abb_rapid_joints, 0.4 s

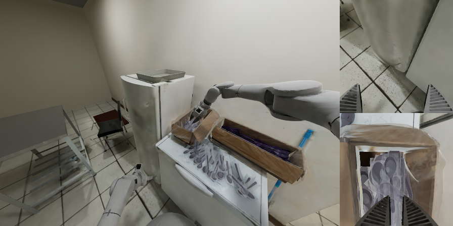R joints 44 -34 -112 -53 0 29 48, 736 -178 173, 33 24 -91, 59 70 40, 23. L joints 68 -1 0 -103 1 55 0, 445 224 -177, 50 0 -87, 0 -100 0, 119. Base. Camera 58 25 663, 86 -1 -52, 0 -100 1
T_ROB_R: MoveAbsJ [43.9,-34.2,-111.7,-52.7,0.5,29.0,47.9], vmax, fine, tool0;
T_ROB_R: g_MoveTo 22.7;
T_ROB_L: MoveAbsJ [67.6,-0.7,0.1,-103.0,0.6,55.3,-0.2], vmax, fine, tool0;
T_ROB_L: g_MoveTo 119.2;
Set_base [0.0,0.0,0.0];

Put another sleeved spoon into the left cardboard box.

T_ROB_R: MoveAbsJ [45.4,-34.2,-111.2,-52.5,2.4,29.4,51.3], vmax, fine, tool0;
T_ROB_R: g_MoveTo 24.2;
Set_base [-0.1,0.0,0.0];
